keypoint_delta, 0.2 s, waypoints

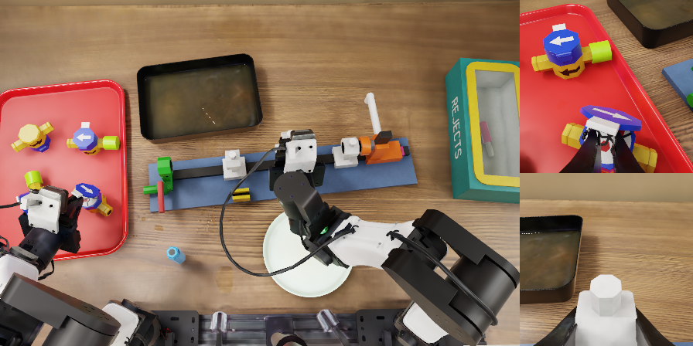R 59 797 325, -10 33 94, 99 2 10, 29. L -355 816 209, 23 50 84, 97 -1 -26, 9. Camera 906, 0 95 31, 100 0 0

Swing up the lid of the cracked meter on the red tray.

R498509506507503499485502498 L501497499492499503501498501
